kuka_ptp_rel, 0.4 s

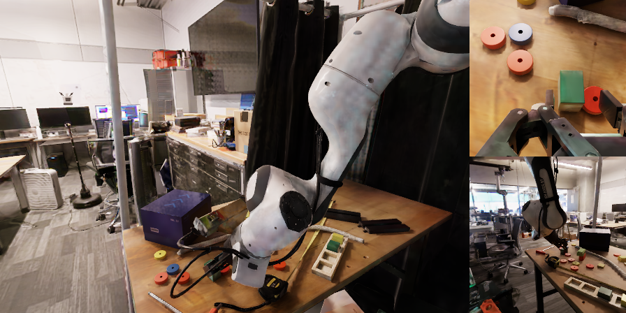R joints -12 18 26 -133 -132 160 -45, 563 153 49, 70 0 -72, 1 -100 1, 48. Camera 132 481 487, 71 -66 -25, -69 -72 -3

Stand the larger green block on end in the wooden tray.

PTP_REL {A1 -0.02, A2 1.83, A3 -0.02, A4 0.96, A5 -0.98, A6 -0.83, A7 0.39}
